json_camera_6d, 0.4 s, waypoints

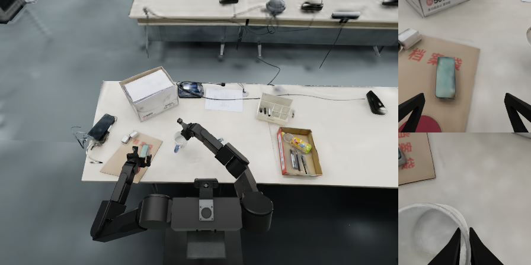R -102 3 1390, -48 11 87, 59 -70 41, 10. L -353 144 1330, 20 -36 91, 98 10 -18, 99. Camera 1358, 0 -49 -87
{"right": {"position": [-0.102, 0.003, 1.390], "rotation": [-0.653, -0.710, -0.265, 0.590, -0.696, 0.411], "gripper": 0.010}, "left": {"position": [-0.353, 0.144, 1.330], "rotation": [0.024, -0.929, -0.368, 0.979, 0.096, -0.179], "gripper": 0.099}}

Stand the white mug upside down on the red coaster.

{"right": {"position": [-0.074, 0.020, 1.369], "rotation": [-0.432, -0.741, -0.514, 0.475, -0.672, 0.568], "gripper": 0.000}, "left": {"position": [-0.305, 0.120, 1.316], "rotation": [-0.069, -0.944, -0.323, 0.809, 0.136, -0.572], "gripper": 0.100}}
